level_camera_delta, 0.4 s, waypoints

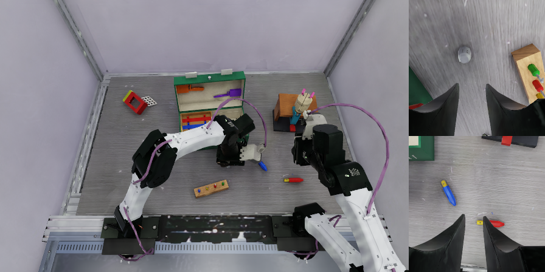R 289 740 368, -8 64 76, 100 0 10, 22. L 58 893 397, 21 98 -6, -16 -2 -99, 32. Camera 955, -2 87 50, 100 2 0

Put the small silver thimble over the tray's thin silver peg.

R500500500500500500499 L518506507502506496499
